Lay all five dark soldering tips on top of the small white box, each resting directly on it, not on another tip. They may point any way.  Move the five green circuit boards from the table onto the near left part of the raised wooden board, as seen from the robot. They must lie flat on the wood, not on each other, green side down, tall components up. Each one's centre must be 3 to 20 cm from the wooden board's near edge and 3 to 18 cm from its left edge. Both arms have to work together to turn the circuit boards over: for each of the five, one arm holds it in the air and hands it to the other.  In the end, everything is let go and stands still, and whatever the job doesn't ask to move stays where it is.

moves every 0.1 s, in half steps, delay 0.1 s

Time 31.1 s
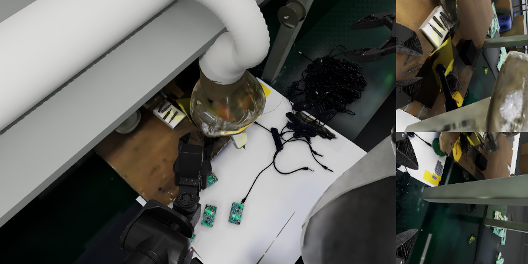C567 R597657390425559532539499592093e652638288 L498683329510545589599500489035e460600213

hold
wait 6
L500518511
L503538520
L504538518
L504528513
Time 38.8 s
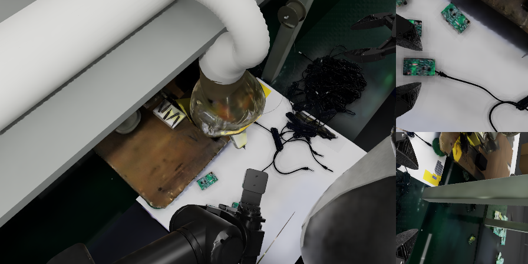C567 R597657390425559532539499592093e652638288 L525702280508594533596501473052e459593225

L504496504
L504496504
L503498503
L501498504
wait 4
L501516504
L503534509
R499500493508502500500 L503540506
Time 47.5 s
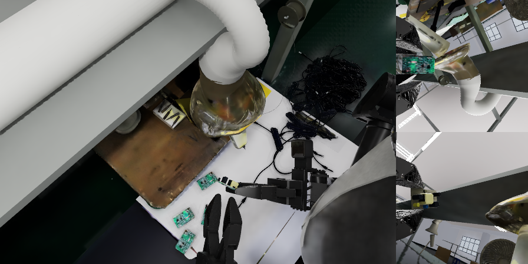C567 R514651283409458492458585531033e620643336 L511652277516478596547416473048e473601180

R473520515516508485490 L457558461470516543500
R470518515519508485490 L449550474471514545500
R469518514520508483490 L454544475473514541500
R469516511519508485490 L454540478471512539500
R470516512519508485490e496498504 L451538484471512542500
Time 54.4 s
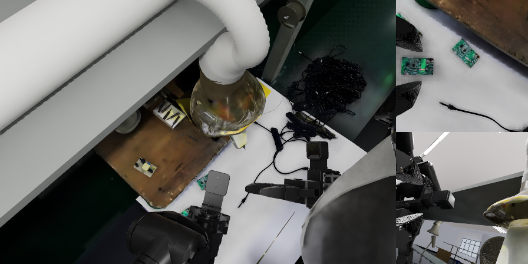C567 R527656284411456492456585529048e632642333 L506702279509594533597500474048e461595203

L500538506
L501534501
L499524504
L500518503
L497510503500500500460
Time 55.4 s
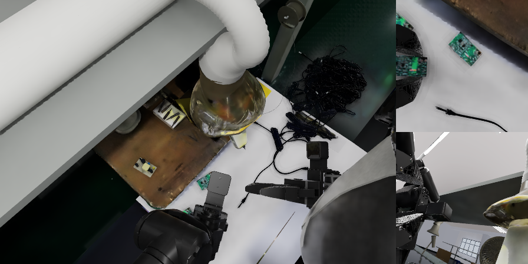C567 R527656284411456492456585529048e632642333 L507710281509594533596500472033e461599207

L494486497
L496468496
L494430497501498499490
L490404498506496497490
L489404505519488485490
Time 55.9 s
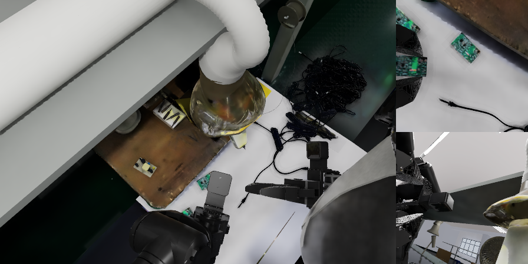C567 R527656284411456492456585529048e632642333 L507699279511593534596498473033e462594199

L494416506527480471490
L490436498530474465490
L492448497532474464490
L496458490530474462490
L494460491530474462490
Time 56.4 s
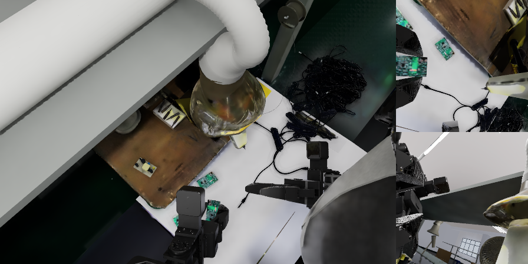C567 R527656284411456492456585529048e632642333 L508680281530572562595472487033e472586174

L492462489529476464490
L493462490529476464490
L493462493530476462490
L494464491529478461490
L494464491529478461490
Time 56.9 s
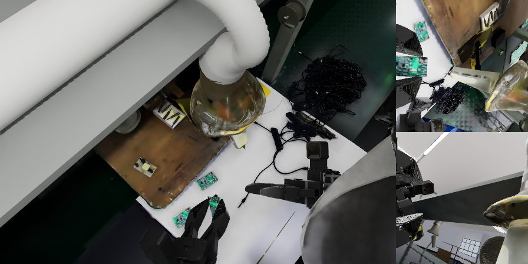C567 R527656284410456492456585529048e632642333 L508667282535537586582443491033e480584164

L496462493530480462490
L499464493530482462490
L500464494532482461490
L503462494532482461490
L504462496532484461490
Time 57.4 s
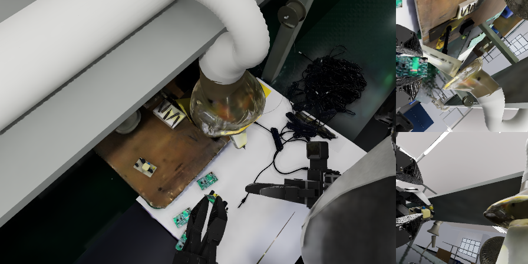C567 R527656284410456492456585529048e632642333 L506655281525499597562423483033e477590169

L515466510529486466490
L525470523526488472490
L535484533516494482490
L539498540506498492490
L524500524
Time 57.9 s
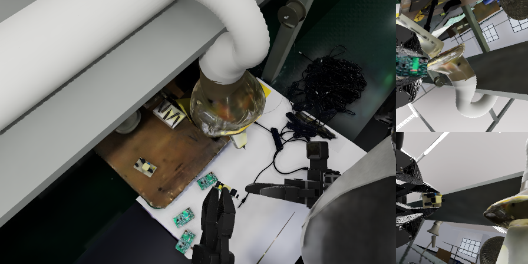C567 R527656284410456492456585529048e632642333 L511647287511474596545415472033e472604182

L508500509
hold
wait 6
R477488500
R455476499
R449468499
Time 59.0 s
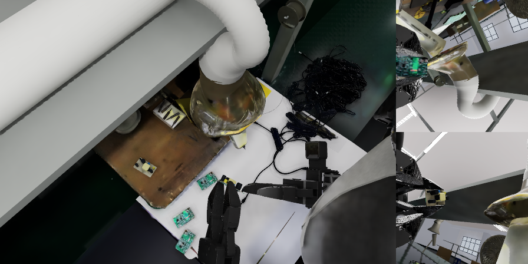C567 R523655284410457492457585529048e630642333 L512647288511474596544415471033e472607185

R456472498
R467478498
R476482498
R486490500500500500460
R492492500500500500460
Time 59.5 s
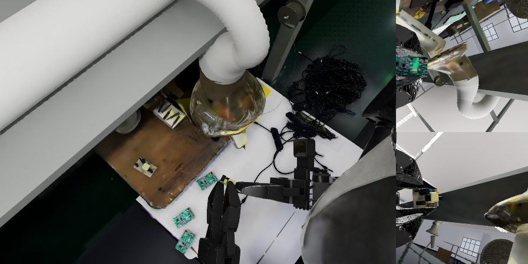C567 R516651284410457492457585529039e626643334 L512647288511474596544415471033e472607185

R494494500500500503461
R497496500500500503467
R497494500500500500467 L501500499500502500517
R497494500500500500467 L501500496500502500517
R493500504504502499490 L500504480500500500514
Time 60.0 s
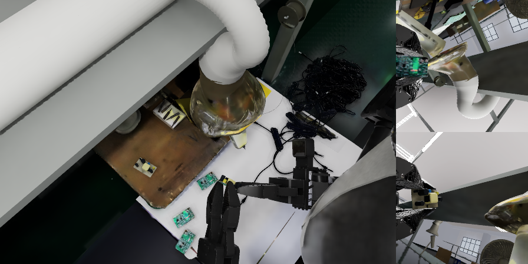C567 R516650284410457492456585529033e625643334 L512647288512474596544415471043e472606183

R489508508509504494490 L495510463499500501506
R480514514513506487490 L487530438493504510500
R476518515519508482490 L479542420490508518500
R473520521522510479490 L468550439484514532500
R473520524522512479490 L467552463478520544500
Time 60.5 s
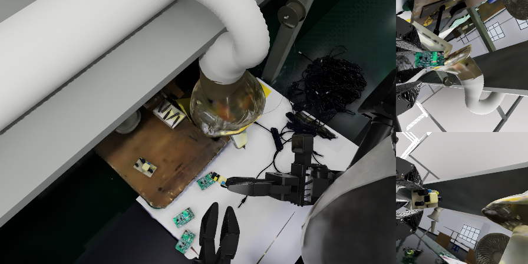C567 R510655287405470492470585543033e623642337 L510654274522482596552419472048e474599176

R473520524523512481490 L459550475478520549500
R471522522523510481490 L457550475478520549500
R468526528524512479490 L455546477478520549500
R466522533526514478490 L452544480478520549500
R463524533529514475490 L454542481480520548500
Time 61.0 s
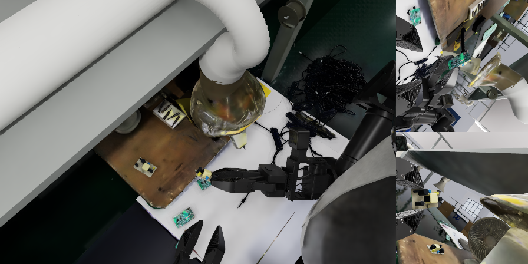C567 R502662293400492499493578563033e620640341 L503668267544516588577442473048e479587166

R460524536530516474490 L454542481480520548500
R454526539533518471490 L456542481480520548500
R450526540534518469490 L459538484482522548500
R446522542537518469490 L461538482481522546500
R446524542539520468490 L461538482481522546500
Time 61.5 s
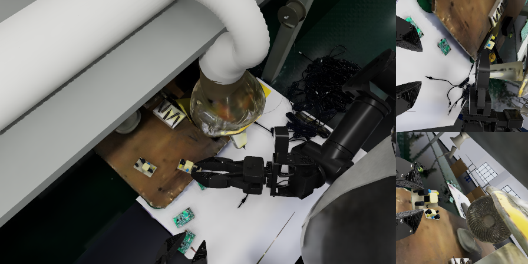C567 R491673302403520516525551582033e611638345 L494682260546553571589472463048e483582161

R444524540539520468490 L462536484481522546500
R441526540537518467490 L465538484481522546500
R443532542536518468490 L472548488482520539500
R446532539534518472490 L479558490484518532500
R459534529524512479490 L493560496491510517500
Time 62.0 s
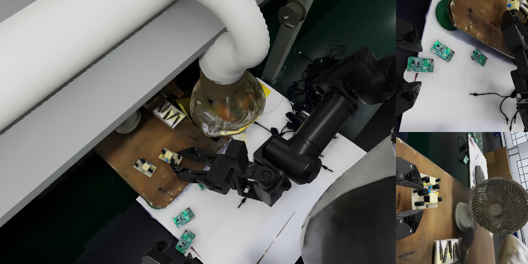C567 R478684313418539542549509587033e595638343 L485695255531580551586499449048e482582162

R470530521516508487490 L504556499
R484528515509506494490 L504538493
R490522507 L504514493
R497512503e507510487 L503502497
Re509508492
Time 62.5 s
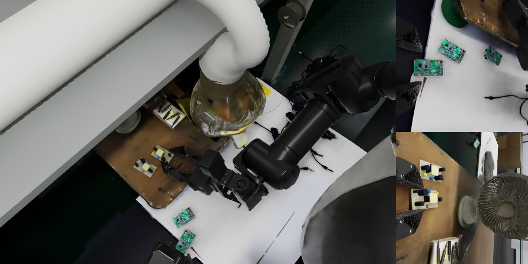C567 R474690316422541548552500585033e587638338 L485702256531581550585500448048e478585167

hold
hold
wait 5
R501502501500500500514 L501516504500502500500
R501502501500500500512 L507532510
R501502501500500500510 L511534511
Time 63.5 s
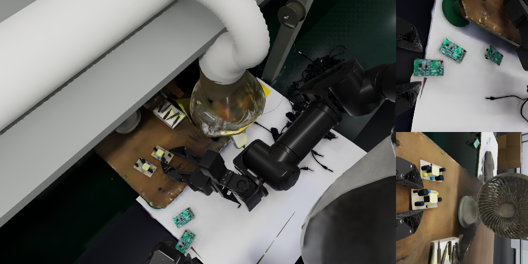C567 R474690315422540548552500585037e588639338 L485704256531581550585500448048e477585168

L511528509
R506486497 L507520507
R510470493497498503500 L507516507
R529452481484492515500e555504522 L504510504500502500460
R550446474473488526500e586504528 L503504503500502500460
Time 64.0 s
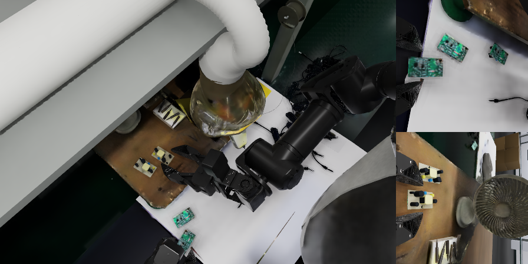C567 R476683313419538544550507586043e594639340 L487710258531581550585500447039e473588173

R568460464466484531500 L500502500500502500461
R571466459463480533500 L500502500500500500468
R576476457461480532500 L501500499500500500468
R574478459463480533500 L503500500500500500467
R573480460464480532500 L500482497
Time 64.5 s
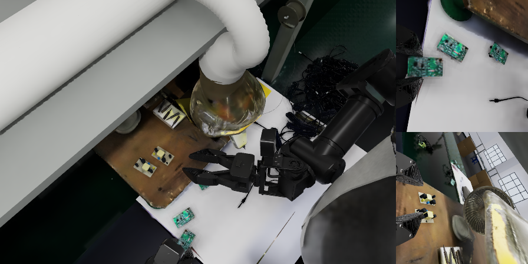C567 R492671303403518518525550583043e615639344 L487710258531581550585500447033e474587172

R571486464464482529500 L497464494
R564486466466484528505 L492424500507504504490
R560490467470484526505 L490394501511508509490
R554490470473486524500 L496404513524518516490
R548492472476488521500 L505424526538530522490
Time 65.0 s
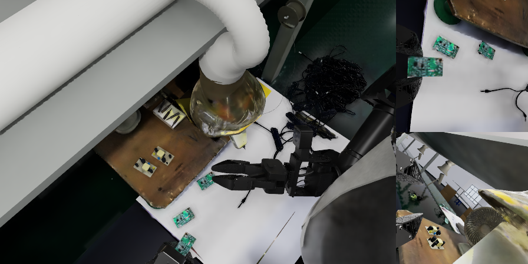C567 R508664296400492501495576565048e626639340 L487693257531579554580509440033e481583163

R543490472477488519500 L515446521539534523490
R540488472479488518500 L512460519538532525490
R537488475479488518500 L514464517536532523490
R536488476480490517500 L515462519536534523490
R533488476480490517500 L512462521538534525490
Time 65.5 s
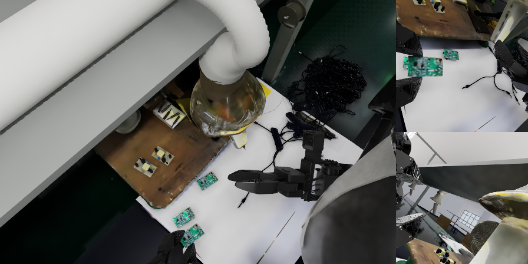C567 R517661291403475494475583549048e629640337 L492682262534565568555545429033e485581160

R533486476480490517500 L514460523539534523490
R531486478481490515500 L514460523538534525490
R529486481481492515500 L512460524538534525490
R521488488484494513500 L511458526538534525490
R517492489489496511500 L511458526538534525490
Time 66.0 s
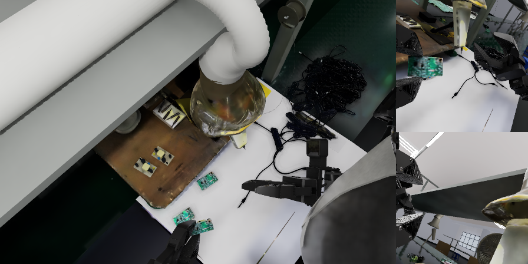C567 R526657286409459492459585532048e631641334 L497672268545548575519577440033e481583164

R509496494494498506500 L514456526541536525490
R501500496 L514456526539536526490
L512456527538534525490
L515454527539536523490
L517454526541536525490
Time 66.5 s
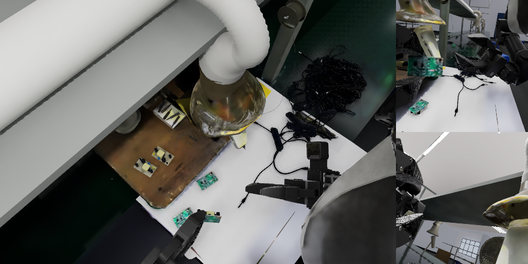C567 R527656284411456492455585529048e632642332 L502661273562532571481595474033e475584170

L518454527541534525490
L519454526539534526490
L519454526539536526490
L525458534536534523490
L533464543534530520490
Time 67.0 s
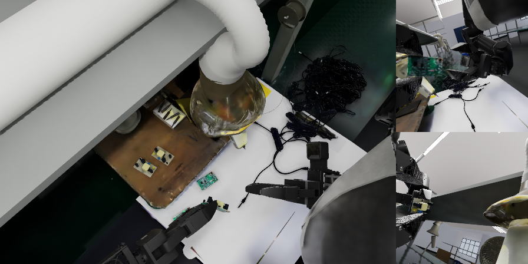C567 R527656284411456492456585528048e632642332 L506652278576525561460591513033e470584176

L539478546520518512490
L539492546507508504490
L525496526
L511498506
hold
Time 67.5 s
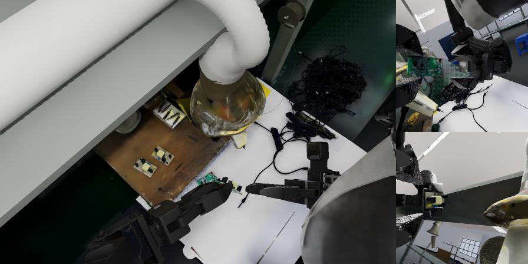C567 R527656284411456492456585528048e631642333 L513648287580524555455585528033e466584184

hold
R475490500
R452480499
R448470498
R456474498
R467480498
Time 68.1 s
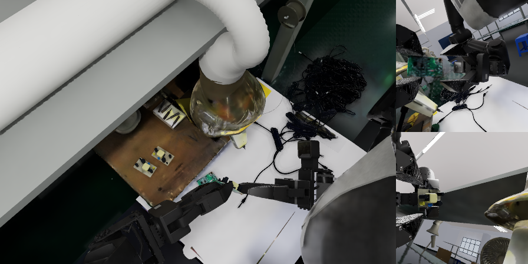C567 R518653284410457492456585528048e628643333 L514648287580524554455585528033e466584184

R477484500
R486492500500500503460
R493494501500502503460
R496498501499502501461
R497500500500500500468
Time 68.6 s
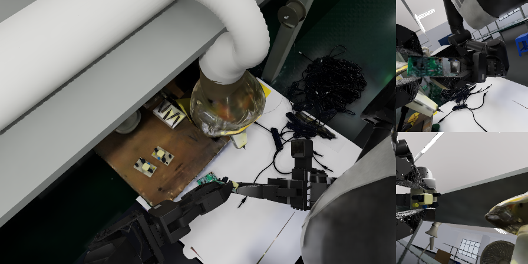C567 R515651284411456492455585529033e625644333 L514648287580524555455585529033e466584184

R497500500500500500468 L500498500501500499517
R497500500500500500468 L499498499501500499517
L483494488500500500514
L468494478499498501506
R494502503504502496490 L444492468492490491500
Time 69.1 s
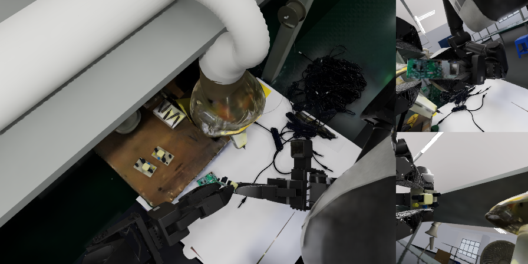C567 R515651284411456492455585529033e625644333 L511647285581523554456585529048e467584182

R489508503510502493490 L431494458483482483500
R482514501517502489490 L444508468473474476500
R474522505524504485490 L468516481468468470500
R470524507529506483490 L479524484467468468500
R469526508530506482490 L482528481467468468500
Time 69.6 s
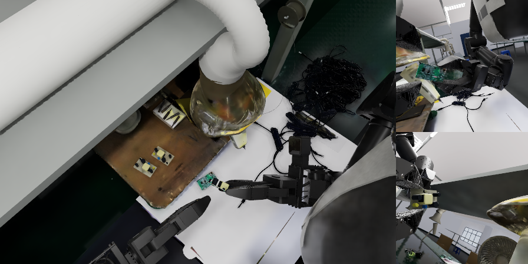C567 R509655285406469489467583545033e622643336 L501648278572519567475597499048e471583175

R467526507530506482490 L480528483467466468505
R466528508531506481490 L482528481465466467505
R462530509534506478490 L482528481467466466505
R457528514537506478490 L482528481468466467500
R453528515541508477490 L483530480467466468500
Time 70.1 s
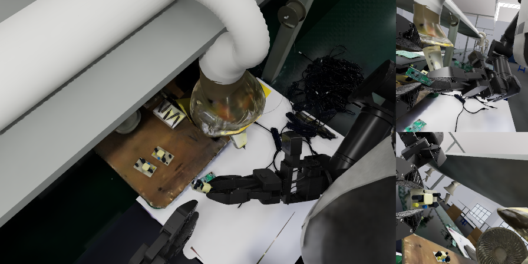C567 R499664286401493489487571570033e616640342 L497654275555522581511594467054e476584169

R449530516544508474490 L483530480467466468500
R443528516544508474490 L486528480468464470500
R439526515546510472490 L486530480468464470500
R439528509546508472490 L488528481468464470505
R439526509547508474490 L488528481468464470505
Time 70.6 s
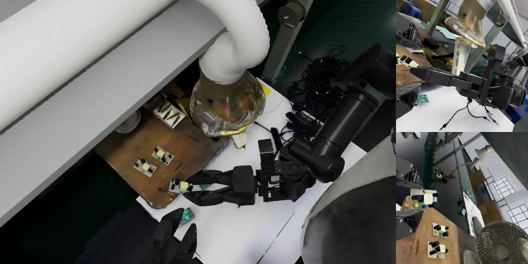C567 R485677289403525501510535593033e604636347 L491661271535535587549572451055e485582160

R439534512544508474490 L489526483469462471506
R440536508541506477490 L489528483468462473500
R453536509530506482490 L490526484468462473500
R466532505519504490490 L489524486469462474500
R480530505510502496490 L487524487471464476500
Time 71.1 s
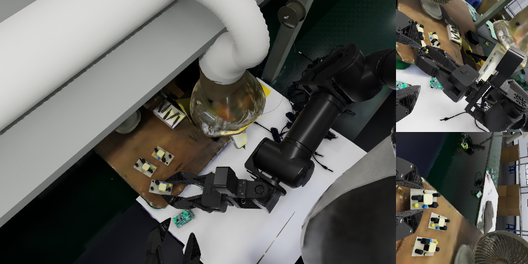C567 R473687292410540517519502598033e587635344 L487669267515554583581541458061e495578153

R491524503 L487522487471464476500
R499514499 L487522490471464478505
R501506496 L489520491472466480505
R501502496 L487518496475468483506
R501502496 L483518497475468485500
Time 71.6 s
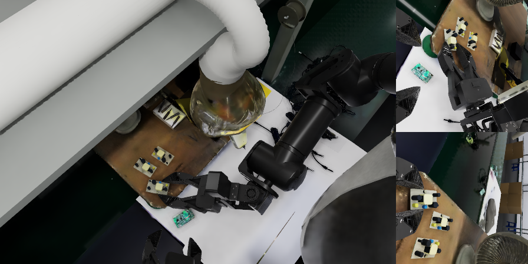C567 R472690293410540518520500598033e585636342 L484677263503574568598512482066e496577153

R501502496 L484518498476470487500
L484516501478474488500
L483516500477476491500
L479514501479476493500
L477516500479476493500
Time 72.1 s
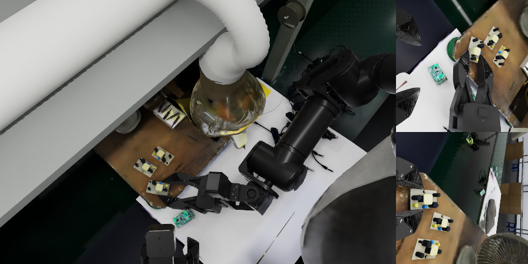C567 R472690292410540518520500598033e586636341 L482682261498587549600497508068e486580160

L476518498477476494500
L477520497477476494505
Re510506496 L477522497476474493505
Re510508496 L475526494473472493506
R501500504 L473528495472470494500
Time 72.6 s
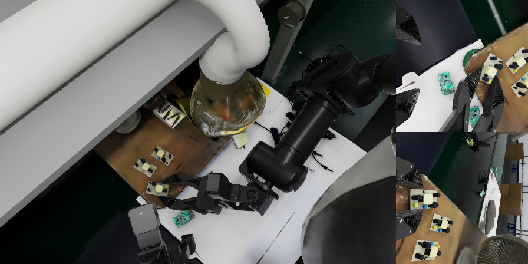C567 R472690292410540518519500598033e586636341 L478688259497596527594494534073e473583173

R500500506 L475528497472470494500
L479530493472472494500
L482526493476476495500
L486522494480480497500
L490514496489490500500
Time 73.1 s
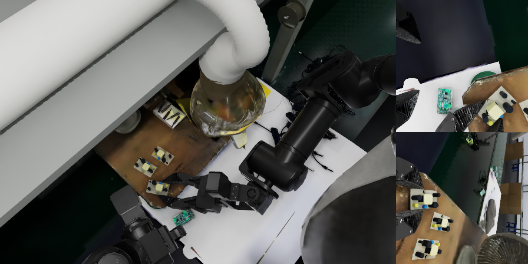C567 R472690292410540518520500598033e587637341 L474694258498600505582499557074e464585186

L494506497
L497502497
hold
L497502497
L497502497
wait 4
R500500500500500500514
R500502500500500500512
R500502500500500500510
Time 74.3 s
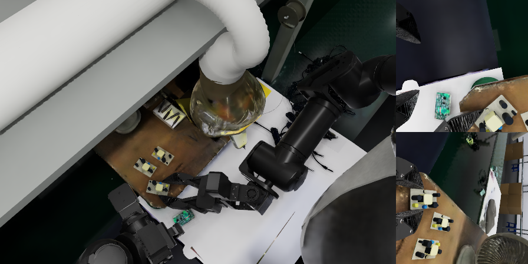C567 R472690292410540518519500598040e587637341 L474695257498600503582500557074e463585189

hold
R507484499497500500500
R511468497496500501500
R533450496481496512500
R554444492467492524500
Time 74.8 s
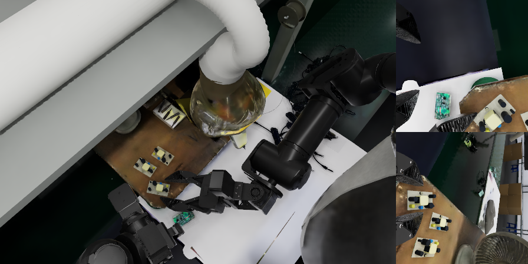C567 R474683291408537514518508598043e592636343 L474695257498600503582500557074e463585189

R575460491460492525500
R581466486456490526500
R581474488456490526500
R578480488456492526500
R575482488456492526500 L518502524
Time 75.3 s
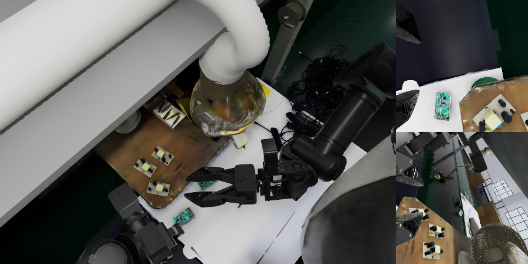C567 R493670289401511495501549587043e612637347 L474695257498600503582500557074e462586192

R577484490456490523500 L539506549
R569488491460492522505 L560516570
R564488491463492522505 L570524577
R558488488466492519505 L556532560
R553486488469494517500 L535540539
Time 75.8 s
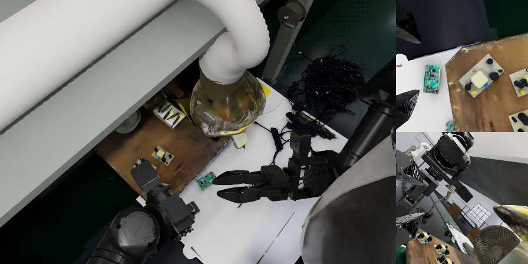C567 R510664287402484488480575563048e623640341 L485699273497600503582500557074e459590204

R547486488471494517500 L515526516
R541486488473494515500 L508508503
R540486489473494515500
R540482489474494517500
R537484492476496515500
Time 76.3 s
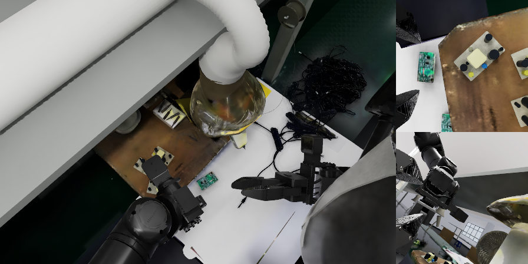C567 R521659285407466488464583542049e628641336 L487703275498600503582500557074e459592210

R531484495477496514500
R526488495481498510500
R520490497486498508500
R510496499493498504500
hold
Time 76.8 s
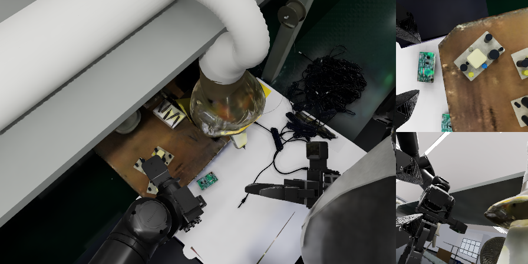C567 R527656284411456491455585529049e631642333 L487703275498600503582500557075e459593210

hold
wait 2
L499518504500504500500
L497536506500510500500
L497542500499508499500
L497536497
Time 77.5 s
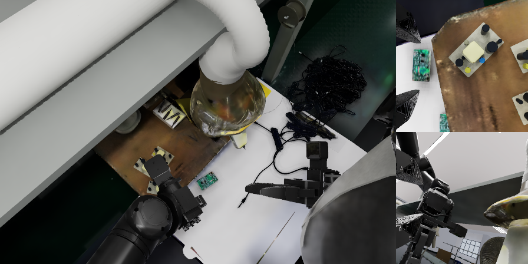C567 R527656284411456491455585529049e631642333 L487708277499600504584499554075e459594212

L496526496
L497520497
L499512499499502501460
L499506499499502501460
L497504497499500501460
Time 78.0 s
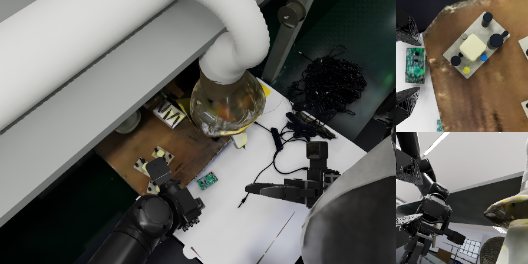C567 R527656284411456491456585529049e631642333 L487711277499600503585499553057e459596214

L497504497500500500460
L497502497500500500460
L497502497499500501460
L497484497
L497464497
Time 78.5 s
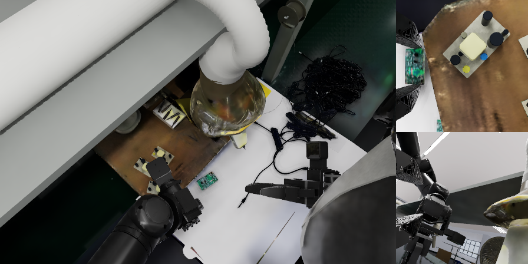C567 R527656284411456491456585529049e631642333 L487711276498600502585501553057e459594213

L501426504506502500490
L503396509510504502490
L510402516528512506490
L518420521545520509490
L528440512544522508490
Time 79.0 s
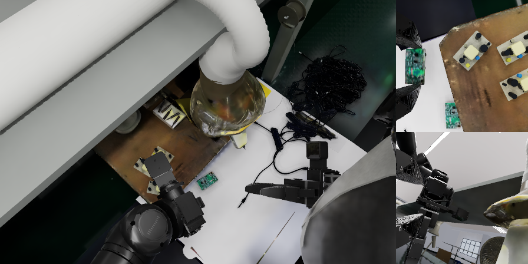C567 R527656284411456491456585529049e631642333 L488691278495598520589495545057e461588200

L525450512542520509490
L524460507539518509490
L528466500535518505490
L527468499532518505490
L521470499530516507490
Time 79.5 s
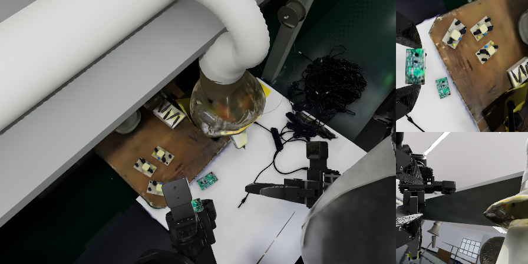C567 R527656284411456491456585529049e631642333 L493681281494585552596491526057e469586179

L521472499530516507490
L521474499530516507490
L521476496527516507490
L521474496527516507490
L521470496532520510490
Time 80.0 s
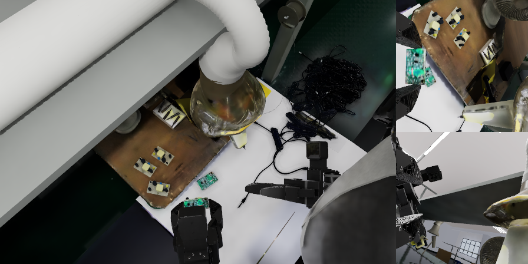C567 R527656284411456491456585529049e631642333 L497672283498564577600496506057e481583164

L520472495534522512490
L519476490534520512490
L517474492535522513490
L519476490537524515490
L517476495537526517490
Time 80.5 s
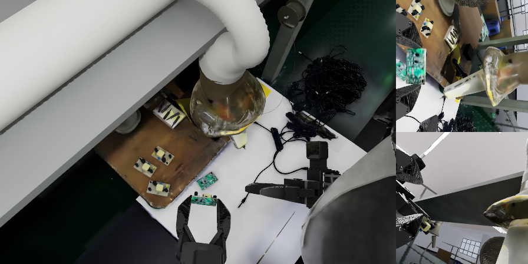C567 R527656284411456491456585529049e631642333 L502662283510533594598512486057e483583162

L518476493538528519490
L518468496539528520490
L517468497541528522490
L517466497542530523490
L524472507539528523490
